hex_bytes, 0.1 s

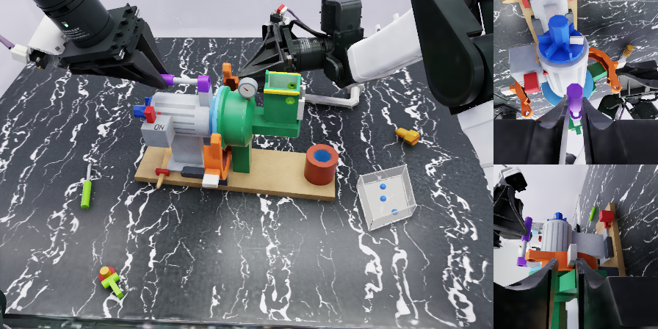R -11 373 538, -99 5 -12, 3 98 17, 22. L -134 298 434, 28 94 20, 14 -25 96, 14. Camera 483, -1 74 67, 100 2 0

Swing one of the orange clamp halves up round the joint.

800800800800800800C32800800800800800800FFF
